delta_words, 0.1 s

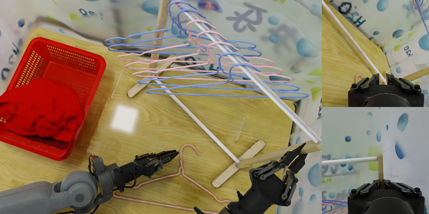R 284 576 67, 68 -17 71, 73 4 -68, 10. L 40 867 88, 88 27 40, 42 -84 -35, 18. Camera 967, 0 97 26, 100 0 0

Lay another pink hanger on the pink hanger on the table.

R right 0 tipaway 0 close 10 L left 2 up 24 near 4 tipaway 7 ccw 4 tipright 5 open 1
